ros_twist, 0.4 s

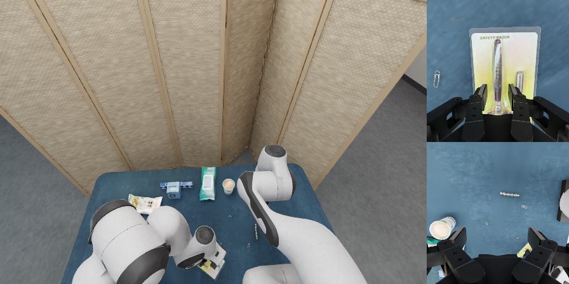R 328 -252 317, 0 1 -100, -100 1 0, 85. L 171 -4 29, 0 0 -100, -78 63 0, 31. Camera -69 -28 1145, 67 -4 -74, -8 -100 -1

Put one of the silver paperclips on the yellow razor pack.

right_twist: {linear: {x: 0.000, y: 0.000, z: 0.000}, angular: {x: 0.00, y: 0.00, z: 0.00}}
right_gripper: {position: 0.085}
left_twist: {linear: {x: 0.018, y: -0.114, z: 0.077}, angular: {x: -0.01, y: 0.02, z: -0.72}}
left_gripper: {position: 0.025}
